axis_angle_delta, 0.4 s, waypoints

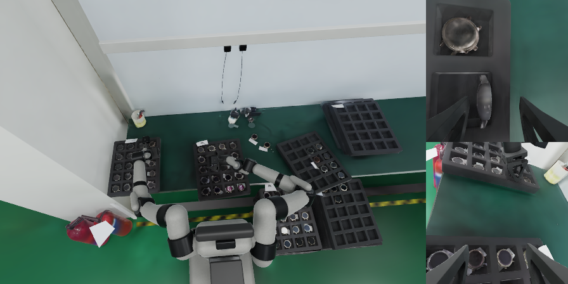R 427 34 167, 24 85 -46, 93 -6 37, 57. L 580 361 40, 53 -20 -82, 0 -97 24, 50. Camera -90 33 1316, 49 -3 -87, -9 -100 -1

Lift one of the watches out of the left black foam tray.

right position: 0.0 0.0 0.0; rotation: 0.81 -0.38 0.45 0.2; gripper: 5.8
left position: 0.0 1.2 -0.4; rotation: -1.00 0.00 -0.09 0.3; gripper: 2.2
